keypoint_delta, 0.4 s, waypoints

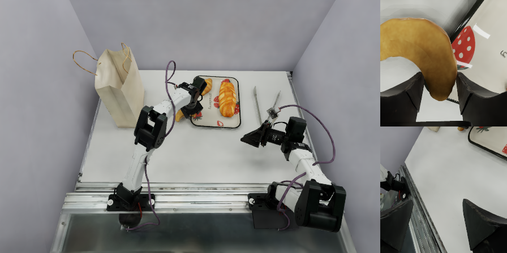R 247 797 409, -88 20 43, 44 70 57, 70. L 26 917 601, -5 94 33, 83 -15 53, 42. Camera 963, 1 87 50, 100 -1 0

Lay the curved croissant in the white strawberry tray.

R500500500502503502498497497 L500494499487501493516497512
